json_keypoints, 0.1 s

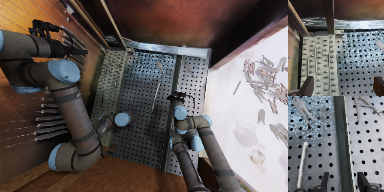R 318 -78 305, 45 1 -89, 2 -100 0, 46. L 378 549 713, 48 1 -88, 2 -100 0, 88. Camera 187 60 1160, 8 15 -99, 26 -96 -13
{"right": {"points": [264.2, -79.6, 412.1, 317.7, -45.3, 305.1, 319.2, -111.4, 305.1]}, "left": {"points": [320.2, 547.4, 817.9, 379.3, 494.7, 712.9, 377.1, 602.3, 712.9]}}

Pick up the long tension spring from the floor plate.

{"right": {"points": [211.6, -32.5, 369.8, 274.5, 2.2, 268.0, 275.3, -64.5, 267.7]}}
